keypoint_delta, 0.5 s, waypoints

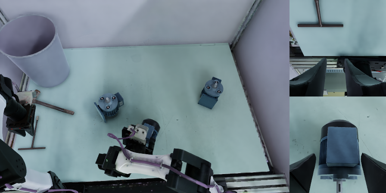R 12 819 262, 39 31 87, 92 -7 -39, 75. L -441 793 263, 1 100 -2, 100 -1 6, 30. Camera 926, 2 88 47, 100 -2 0

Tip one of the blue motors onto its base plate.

R498482504490491504499509500 L500500500504500501495500500
